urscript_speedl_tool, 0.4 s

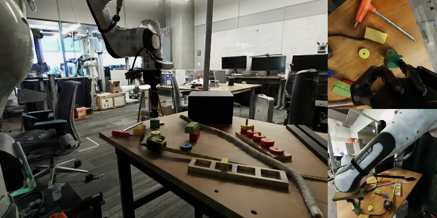R -45 185 810, 0 100 1, -12 -1 99, 32. Camera 257, -1 21 98, 100 3 0

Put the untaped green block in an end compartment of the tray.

speedl(in_tool([-0.076, -0.244, -0.015, 0.07, 0.05, 0.36]), a=5)
rq_move(254)
